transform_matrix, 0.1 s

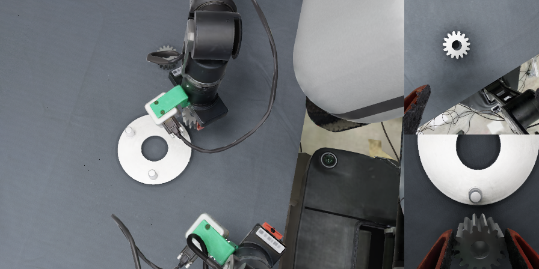R 293 -89 68, 14 13 -98, 69 -72 0, 42. L 167 139 125, 1 -31 -95, -48 -84 26, 90. Camera 219 203 831, 7 -32 -95, -98 -20 0
right matrix: 0.707 0.695 0.135 0.293 0.682 -0.719 0.133 -0.089 0.190 -0.002 -0.982 0.068; gripper: 0.042
left matrix: 0.877 -0.481 0.013 0.167 -0.454 -0.837 -0.306 0.139 0.158 0.262 -0.952 0.125; gripper: 0.090

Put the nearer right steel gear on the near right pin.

right matrix: 0.705 0.697 0.129 0.294 0.685 -0.717 0.131 -0.083 0.184 -0.004 -0.983 0.069; gripper: 0.030
